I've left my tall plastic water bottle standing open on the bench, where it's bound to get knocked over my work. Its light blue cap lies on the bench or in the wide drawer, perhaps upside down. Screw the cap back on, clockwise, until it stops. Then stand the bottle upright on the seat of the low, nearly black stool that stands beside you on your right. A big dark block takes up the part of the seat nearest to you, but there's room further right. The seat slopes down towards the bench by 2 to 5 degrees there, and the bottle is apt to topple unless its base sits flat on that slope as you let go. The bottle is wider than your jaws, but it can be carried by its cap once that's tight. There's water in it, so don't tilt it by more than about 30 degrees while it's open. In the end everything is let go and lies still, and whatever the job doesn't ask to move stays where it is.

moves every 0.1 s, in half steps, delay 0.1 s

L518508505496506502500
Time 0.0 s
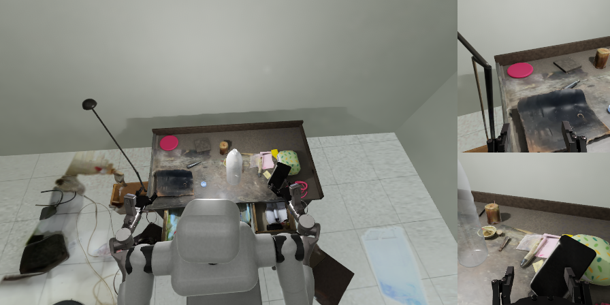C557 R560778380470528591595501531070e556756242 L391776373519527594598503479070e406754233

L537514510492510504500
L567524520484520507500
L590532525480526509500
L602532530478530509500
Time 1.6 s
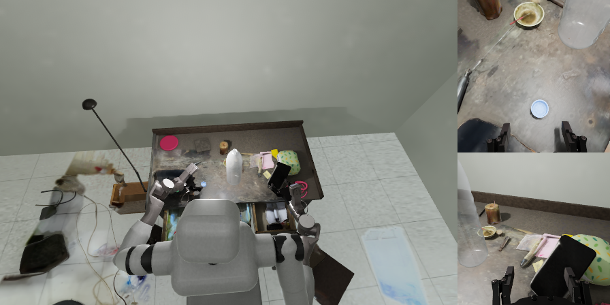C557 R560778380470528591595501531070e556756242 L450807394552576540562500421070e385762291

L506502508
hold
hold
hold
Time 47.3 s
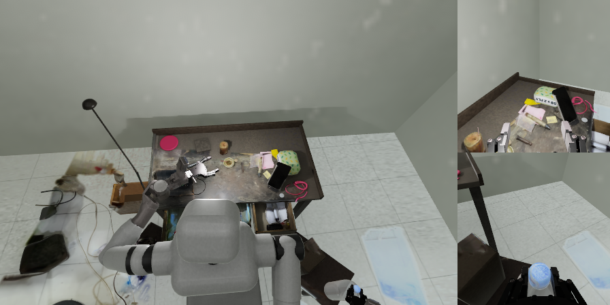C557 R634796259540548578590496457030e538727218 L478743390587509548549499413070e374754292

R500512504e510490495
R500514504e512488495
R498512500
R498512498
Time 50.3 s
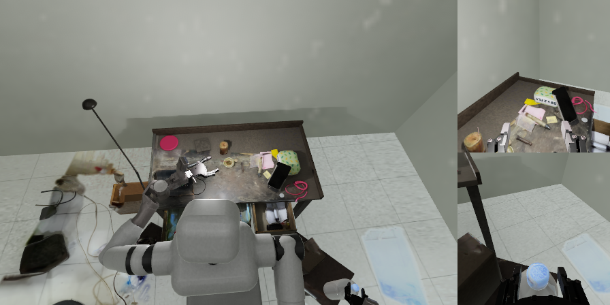C557 R635800260541546579590494457053e543725218 L478743390587509548549499413070e374754292

R500500500500500500515
R500500500500500500510
R502500500500500500506
hold
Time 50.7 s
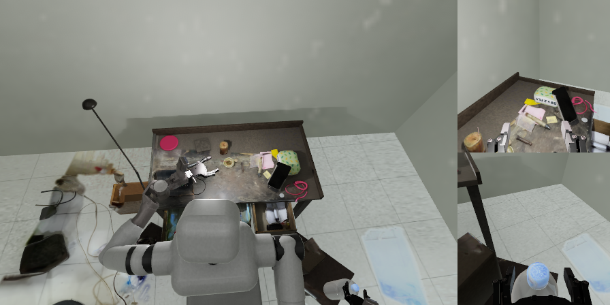C557 R635800260540546579590494457069e543724218 L478743390587509548549499413070e374754292

hold
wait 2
R500488500
R498476498
R498460494
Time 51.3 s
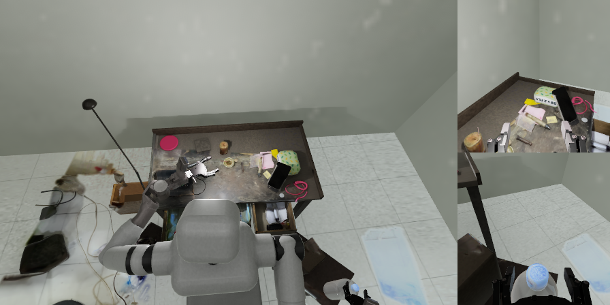C557 R635799260540546579590495457069e543723217 L478743390587509548549499413070e374754292

R498448492
R491440482500496504500
R487438475502494508500
R490452473502496506500
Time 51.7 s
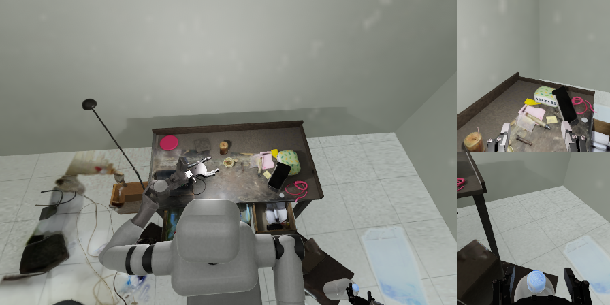C557 R634789258538546580591497459069e541717216 L478743390587509548549499413070e374754292

R491466478
R495484488
R498492496
hold
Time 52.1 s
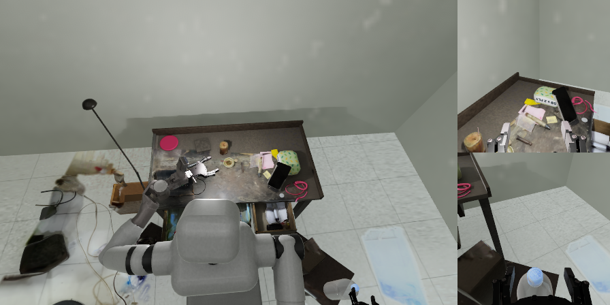C557 R633783255536546581591499460069e540713215 L478743390587509548549499413070e374754292

hold
hold
hold
hold
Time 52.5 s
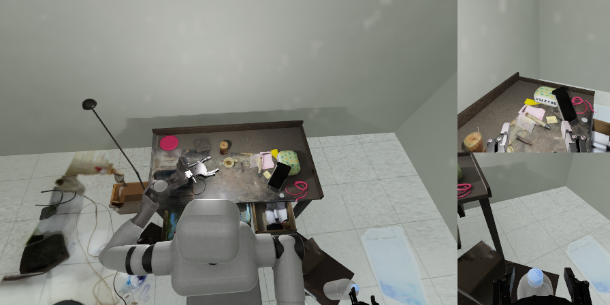C557 R632783255536546581591499460069e540713215 L478743390587509548549499413070e374754292

hold
hold
hold
hold
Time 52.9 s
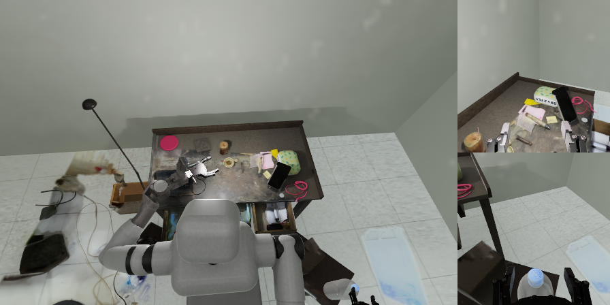C557 R632783255536546581592499460069e539713215 L478743390587509548549499413070e374754292

hold
hold
hold
hold
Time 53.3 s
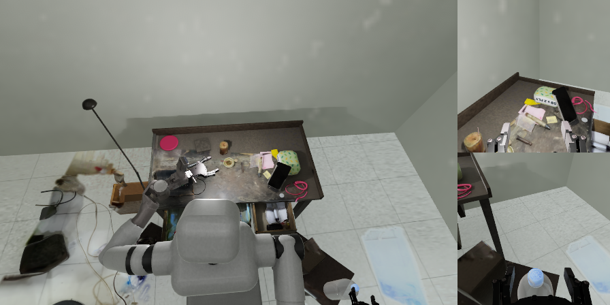C557 R632783255536546581592499460069e539713215 L478743390587509548549499413070e374754292

done
